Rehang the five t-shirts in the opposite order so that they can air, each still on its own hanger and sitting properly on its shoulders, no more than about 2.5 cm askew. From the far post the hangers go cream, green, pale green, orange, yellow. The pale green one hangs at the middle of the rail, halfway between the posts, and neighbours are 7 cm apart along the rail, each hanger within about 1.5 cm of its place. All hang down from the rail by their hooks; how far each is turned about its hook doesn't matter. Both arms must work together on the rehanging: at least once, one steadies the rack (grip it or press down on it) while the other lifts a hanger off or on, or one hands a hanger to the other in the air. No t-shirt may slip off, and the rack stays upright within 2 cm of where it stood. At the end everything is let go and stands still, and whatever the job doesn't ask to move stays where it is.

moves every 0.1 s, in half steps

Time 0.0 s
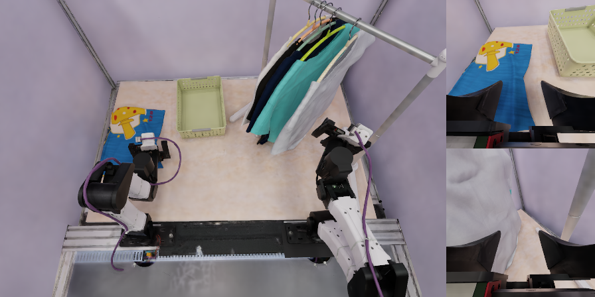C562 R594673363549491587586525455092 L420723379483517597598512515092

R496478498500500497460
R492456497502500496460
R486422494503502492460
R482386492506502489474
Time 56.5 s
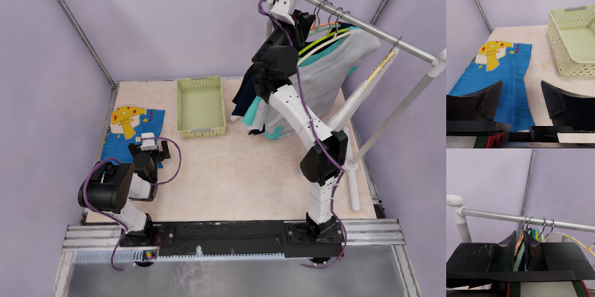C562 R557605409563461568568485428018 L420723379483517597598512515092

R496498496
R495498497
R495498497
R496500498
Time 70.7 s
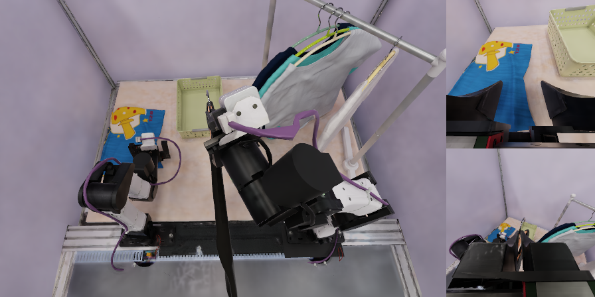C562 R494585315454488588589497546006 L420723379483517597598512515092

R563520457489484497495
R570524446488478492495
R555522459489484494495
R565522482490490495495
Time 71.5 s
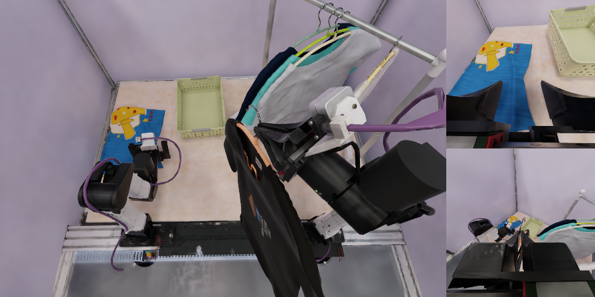C562 R516584308436493577577502564006 L420723379483517597598512515092

R566524535496510493495
R563530538499512487495
R548526530499512490495
R556524541498520491495
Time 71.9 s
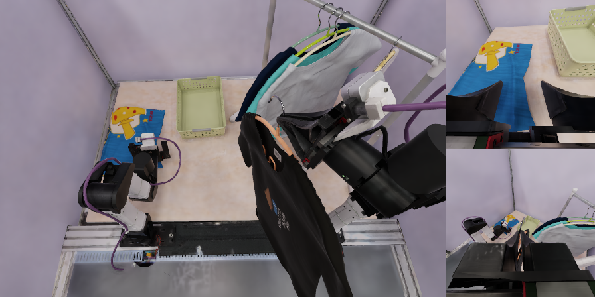C562 R525585312437495577577501563006 L420723379483517597598512515092

R561522550497526494495
R568522558499532493495
R554520546497528494495
R554520548499536493495
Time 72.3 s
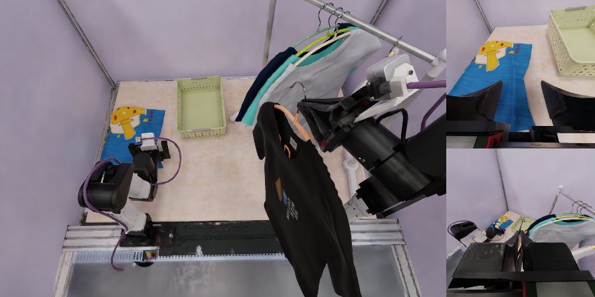C562 R536585320445495583583504555006 L420723379483517597598512515092

R552520553499544493495
R540518545500540492495
R531516544499544493495
R527512545497546494495
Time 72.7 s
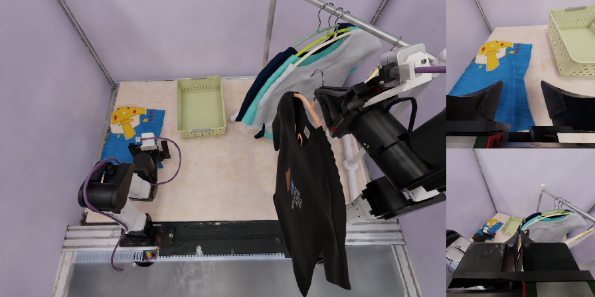C562 R544585328462495592592503538006 L420723379483517597598512515092

R530512554499554496495
R528512558499556496495
R522512558500554497495
R521510559500552497495
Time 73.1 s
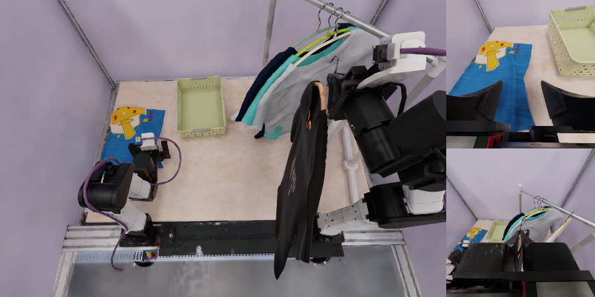C562 R552585337491495600600502509006 L420723379483517597598512515092

R522510564501550499495
R525510567502550496495
R534512571506546495495
R538512573509542492495
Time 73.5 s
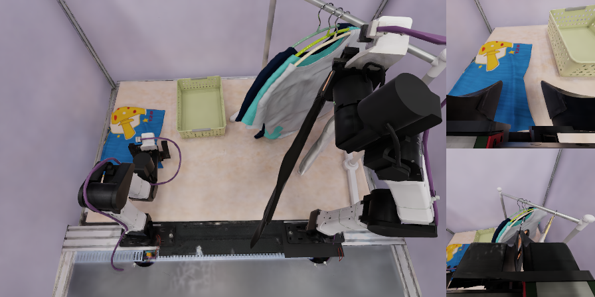C562 R557586347519494598598499481006 L420723379483517597598512515092

R529512563509532492495
R538504560513526494495
R543500561519522494495
R546502564520520493495
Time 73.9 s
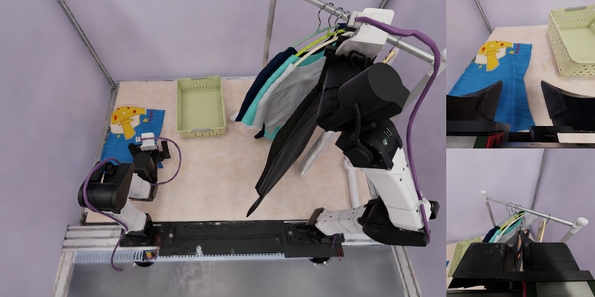C562 R564589357534488593593494465006 L420723379483517597598512515092

R535502552517514492495
R522498545517506492495
R515500538516502494495
R518502535516504494495
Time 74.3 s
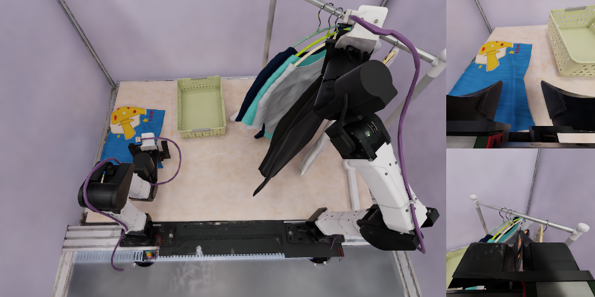C562 R568590364539480590591491459006 L420723379483517597598512515092

R521504530514506495495
R516502524513504496495
R513500518513502496495
R515500514511502498495
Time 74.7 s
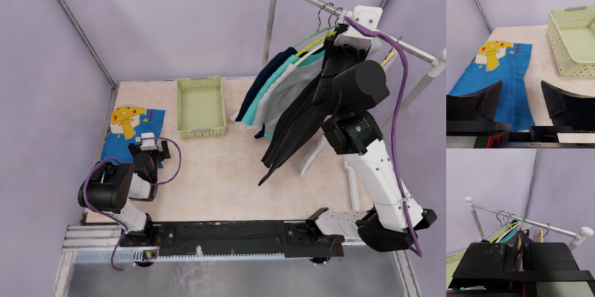C562 R570591369540475588590490457006 L420723379483517597598512515092

R515502514511504498495
R516504512509504498495
R515504511509504498495
R511502506507502499495
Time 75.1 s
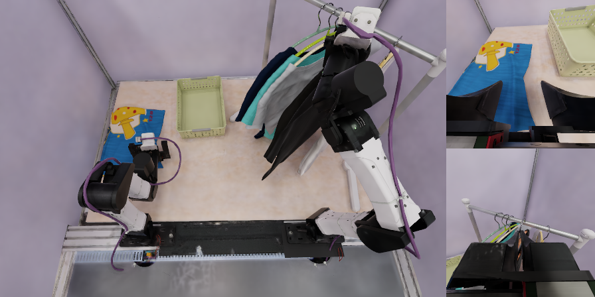C562 R571591371540472587589489455006 L420723379483517597598512515092

R507502502506502500495
R506502497
R506504497
R506506497
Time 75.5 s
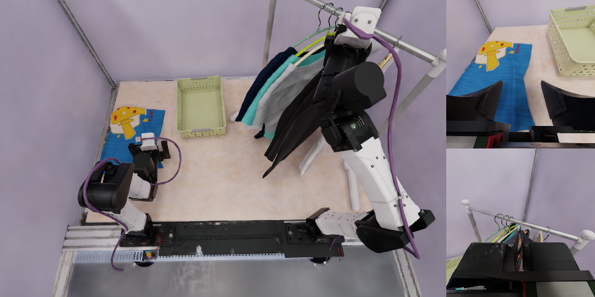C562 R572591371540471587589489455006 L420723379483517597598512515092

R506506497
R504504499
R504500499
R504498499
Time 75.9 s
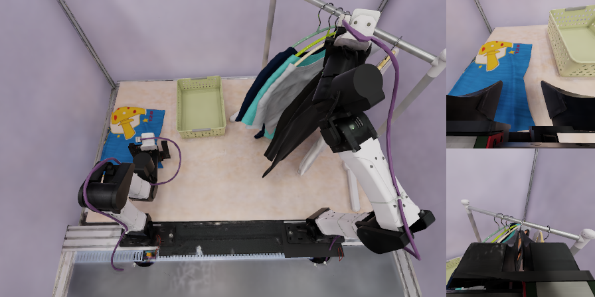C562 R572591371541470586589490455006 L420723379483517597598512515092

R504500499
hold
hold
hold
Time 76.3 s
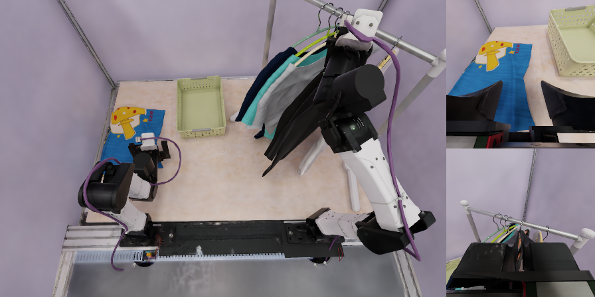C562 R573591371541470586588490454006 L420723379483517597598512515092

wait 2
R511504512504502496495
R521508521508504491495
R538510533509506489495
R543504539510502491495
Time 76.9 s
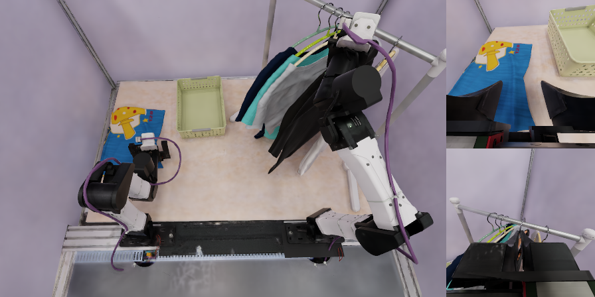C562 R577594374544468584586487450006 L420723379483517597598512515092

R538502536512498495495
R529508536510494499495
R514522533508490500495
R507526529507490502495
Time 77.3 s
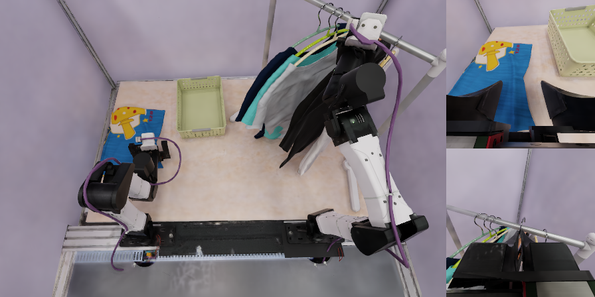C562 R584598379544465583584484449006 L420723379483517597598512515092

R500516518507492502495
R500506508510492505495
R503498500512494505495
R507498499512496505495
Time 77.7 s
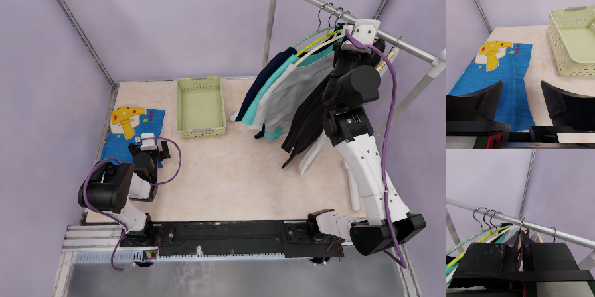C562 R584602382541465584586483451006 L420723379483517597598512515092

R506496497512498505495
R504494496512498505495
R504494496512498505495
R507498496511498503495
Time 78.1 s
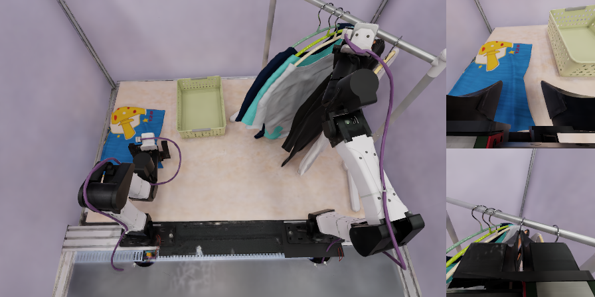C562 R585604383540463584586483451006 L420723379483517597598512515092

R509502498510498505495
R507502496507500505495
R506500497505500506495
R506500497503502506495
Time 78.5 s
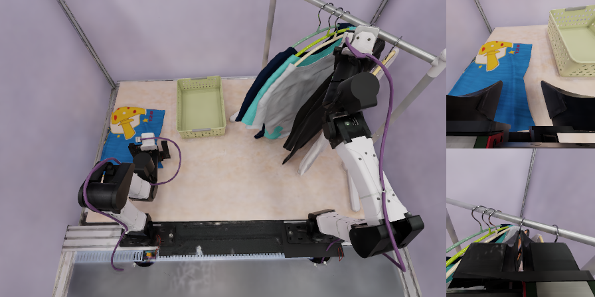C562 R585604383539461583586484452006 L420723379483517597598512515092

R506500497503502506495
R506500497503502506495
R506500497503502506495
R506500497503502506495
R506502497
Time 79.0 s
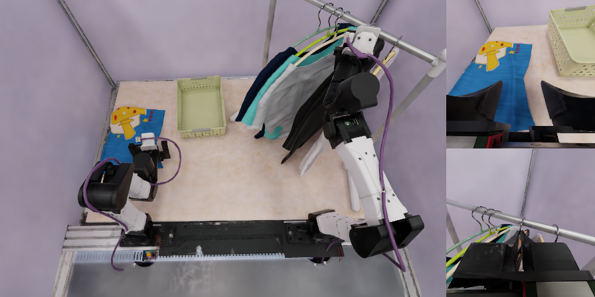C562 R585604383539461583587486452006 L420723379483517597598512515092

R504502499
R503502497
hold
hold
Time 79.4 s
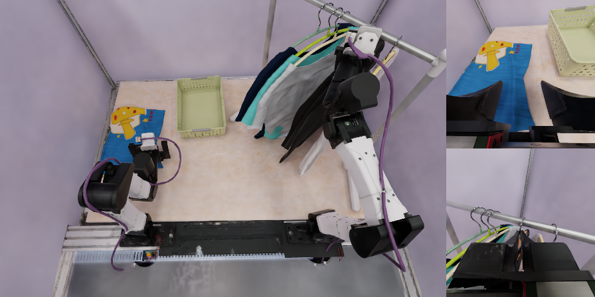C562 R586604382541461583586487451006 L420723379483517597598512515092

hold
R500502500499500499514
R499502501499500499513
R499502501499500499512
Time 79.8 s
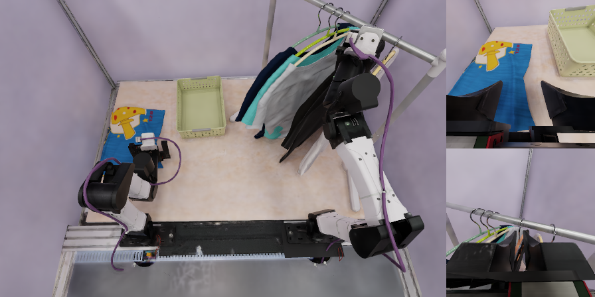C562 R586603382541460582586489451017 L420723379483517597598512515092

R498506504
R498510507
R497510508493500498500
R497510508
R489508488
R480506469
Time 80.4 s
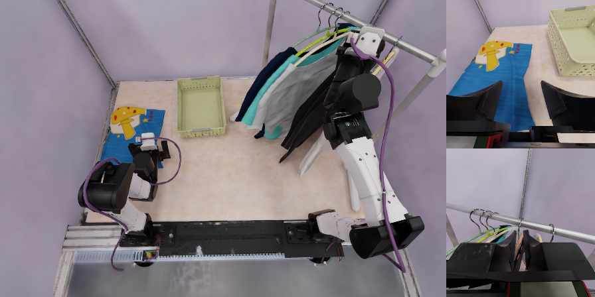C562 R586603381542460582586489451018 L420723379483517597598512515092

R463500455496506501500
R445494447494514503500
R435488469494528505500
R434490495491542508500
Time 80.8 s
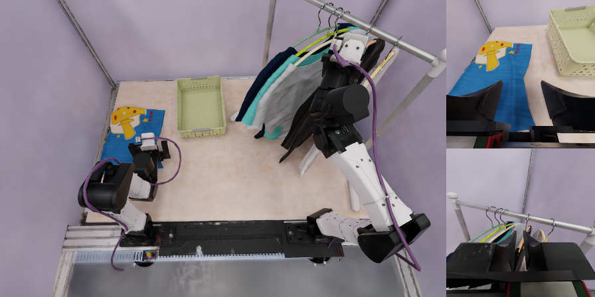C562 R575602375544462582585489449018 L420723379483517597598512515092

R441488521492554512500
R447486528493558517500
R469494517494548514500
R491486508499544517500
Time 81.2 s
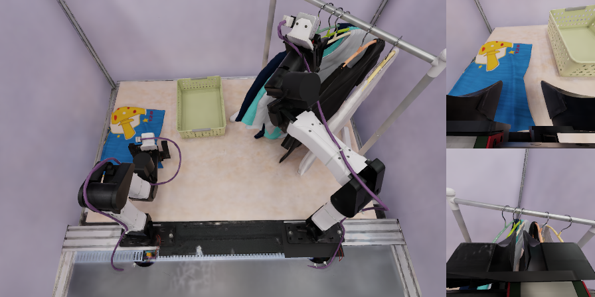C562 R561604386562469572572486432018 L420723379483517597598512515092

R505478503503540519500
R507474505506532519500
R509496519500522508500
R517508522493516501500
